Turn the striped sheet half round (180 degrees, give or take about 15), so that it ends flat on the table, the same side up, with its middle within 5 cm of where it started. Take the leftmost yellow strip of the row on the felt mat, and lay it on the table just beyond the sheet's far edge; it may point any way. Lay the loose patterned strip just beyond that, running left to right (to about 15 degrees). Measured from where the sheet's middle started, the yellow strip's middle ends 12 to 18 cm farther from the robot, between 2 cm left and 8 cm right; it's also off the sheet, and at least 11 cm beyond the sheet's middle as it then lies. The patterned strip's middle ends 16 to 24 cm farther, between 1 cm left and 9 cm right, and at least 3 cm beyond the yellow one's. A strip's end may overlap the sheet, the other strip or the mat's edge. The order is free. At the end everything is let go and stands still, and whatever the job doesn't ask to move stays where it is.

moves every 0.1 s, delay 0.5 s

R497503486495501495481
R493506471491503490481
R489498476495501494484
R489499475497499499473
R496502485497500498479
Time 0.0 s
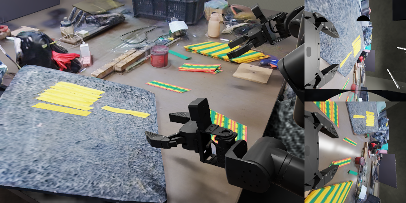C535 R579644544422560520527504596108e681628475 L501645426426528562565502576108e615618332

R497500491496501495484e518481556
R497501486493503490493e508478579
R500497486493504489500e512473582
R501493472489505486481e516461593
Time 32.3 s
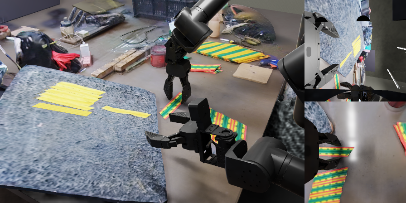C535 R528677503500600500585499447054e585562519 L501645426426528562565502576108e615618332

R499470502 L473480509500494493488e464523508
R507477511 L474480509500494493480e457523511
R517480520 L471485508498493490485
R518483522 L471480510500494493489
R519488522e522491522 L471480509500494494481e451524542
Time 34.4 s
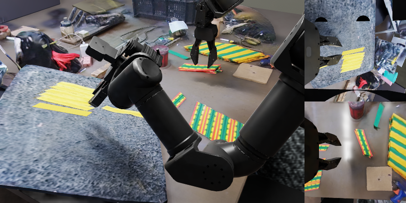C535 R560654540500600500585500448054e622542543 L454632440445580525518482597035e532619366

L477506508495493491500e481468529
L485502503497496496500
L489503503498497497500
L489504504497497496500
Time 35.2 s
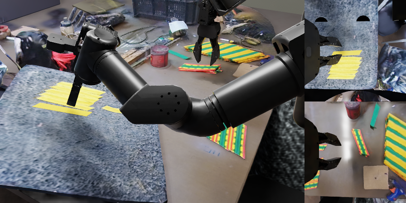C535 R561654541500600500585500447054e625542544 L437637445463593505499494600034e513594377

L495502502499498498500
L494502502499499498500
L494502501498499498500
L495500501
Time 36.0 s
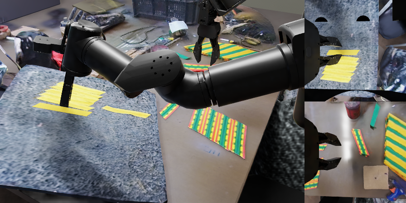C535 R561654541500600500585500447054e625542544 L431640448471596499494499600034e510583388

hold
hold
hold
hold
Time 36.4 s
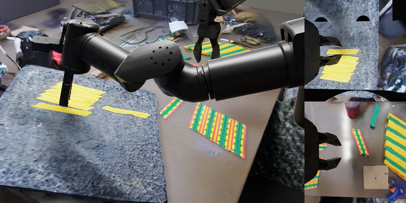C535 R561654541500600500585500447054e625542544 L430640448471596498493500600034e510581390

L500503501
L499506502
L499507501
L500507501
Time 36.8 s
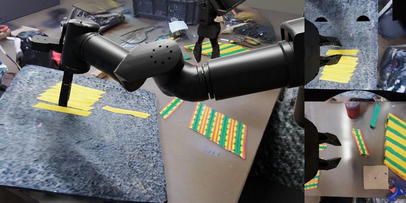C535 R561654541500600500585500447054e625542544 L430640448471596498493500600034e510581390

L499507502
L500508502
L500507502500501499500
L499508502
L499506501
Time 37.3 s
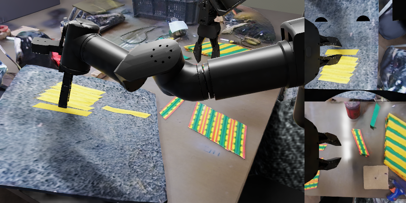C535 R561654541500600500585500447054e625542544 L430641448471596498493500600034e510581391

L499506500
L498507500
L498507500
L499507500
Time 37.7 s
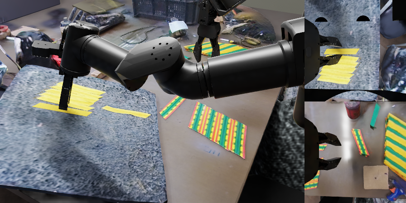C535 R561654541500600500585500447054e625542544 L429644449472596499494499600034e511580392

L499507500
L499507500
L499507500
L500500500
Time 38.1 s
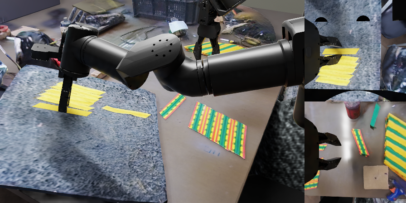C535 R561654541500600500585500447054e625542544 L428647449472596499494499600034e511579394

L500500500
hold
hold
L500501500500500500482
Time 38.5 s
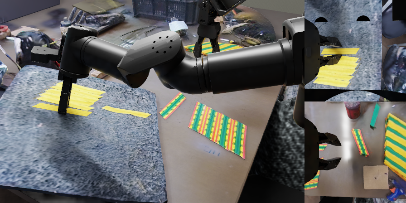C535 R561654541500600500585500447054e625542544 L428648449471596499494499600034e511579396

L500501500500500500482
L500502500500500500486
L500502499500500500494
L500502499
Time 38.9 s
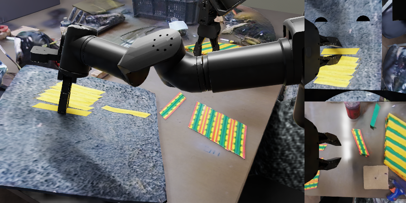C535 R561654541500600500585500447054e625542544 L428648449472596499494500600034e511578396

L501502499
L501502499
L503493499
L506483499
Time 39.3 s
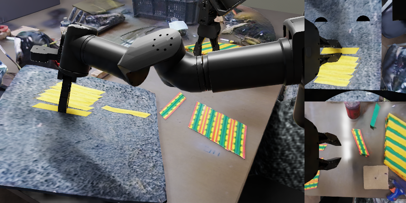C535 R561654541500600500585500447054e625542544 L428648450471596499494499600019e511578396

L504485502
L501492505
L500498502
L500498501
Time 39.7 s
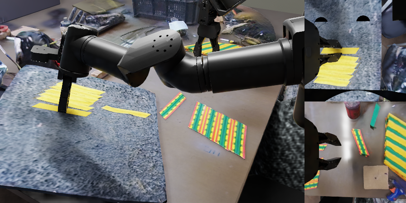C535 R561654541500600500585500447054e625542544 L428647449472596498494500600019e511579395

L500498502
L500497502
L500498501
hold
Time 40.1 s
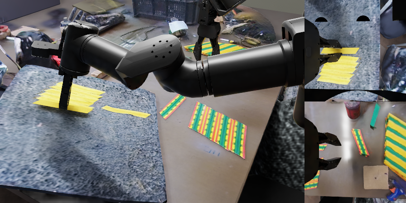C535 R561654541500600500585500447054e625542544 L429644449472596499494500600019e511580393

hold
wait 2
L514497505499506500500
L527494511498512499500
L529496514499513499500
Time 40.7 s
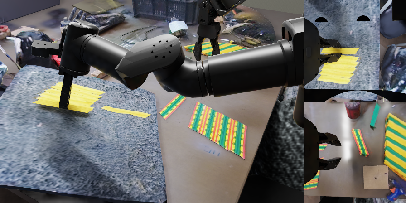C535 R561654541500600500585500447054e625542544 L429644449472596499494499600019e511581392

L530496514499513499500
L532497512498514499500
L529498512498513499500
L529501512498515499500e497494491
L531504512497518499500e496490492
L530506509495520500500
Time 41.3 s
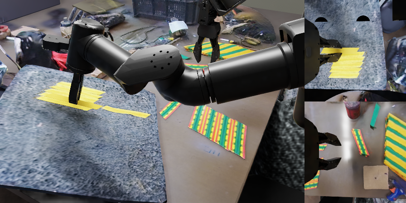C535 R561654541500600500585500447054e625542544 L440641454473596501511502599019e510584388

L530509512496520499500
L529510512497520499500
L530510513497520499500e498490505
L530511512497519499500e498487506
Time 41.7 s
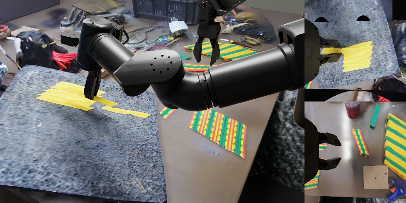C535 R561654541500600500585500447054e625542544 L453641459476597505533504594019e510584385

L528510509496519499500
L528511509496520499500
L529511512496520499500
L529511512496519499500
